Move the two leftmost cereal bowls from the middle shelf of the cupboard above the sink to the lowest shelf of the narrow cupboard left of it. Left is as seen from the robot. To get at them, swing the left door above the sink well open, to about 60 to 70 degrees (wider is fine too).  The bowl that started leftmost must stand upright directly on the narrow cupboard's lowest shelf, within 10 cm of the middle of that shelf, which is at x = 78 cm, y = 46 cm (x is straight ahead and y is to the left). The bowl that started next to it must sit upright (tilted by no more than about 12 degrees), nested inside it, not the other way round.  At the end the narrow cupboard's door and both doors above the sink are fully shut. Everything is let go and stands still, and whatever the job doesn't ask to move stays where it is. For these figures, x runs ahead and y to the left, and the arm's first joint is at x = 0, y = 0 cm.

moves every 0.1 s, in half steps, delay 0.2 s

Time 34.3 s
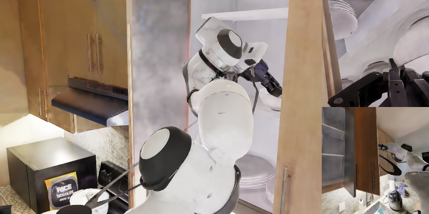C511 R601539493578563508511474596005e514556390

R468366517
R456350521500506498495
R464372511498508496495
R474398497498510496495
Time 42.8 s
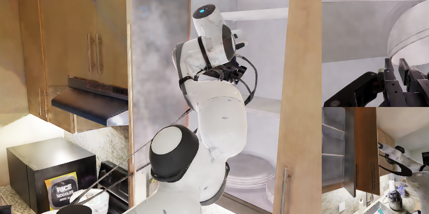C511 R570532543542566562427484567021e516561409

R502508498
R502504500
hold
hold
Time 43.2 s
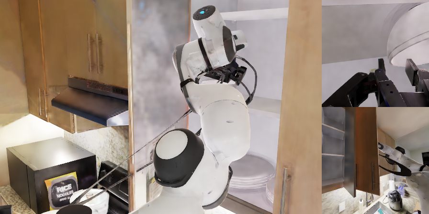C511 R569532542542565563427482566036e518562408

hold
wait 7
R498518494500508508500
R496538488502514516500
R496548484502516518500
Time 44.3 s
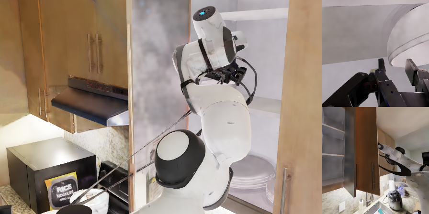C511 R569533542542565563427482566036e518563407

R496554482500514518500
R496546484500510514500
R496536488498504510500
R494526492498500506500
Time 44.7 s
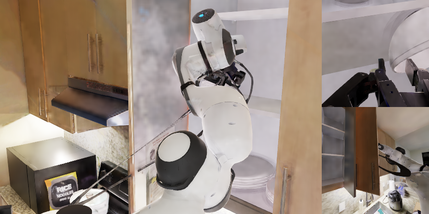C511 R569536541542567562434476571036e519563406

R494522494
R494520494498498504464
R494518494498500504464
R496516494498498504468
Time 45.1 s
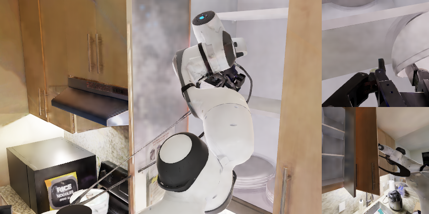C511 R569538541542567561436475572034e519564405

R496512494498498504478
R496508496498498504487
R496506498498498502492
R496506498498498502492
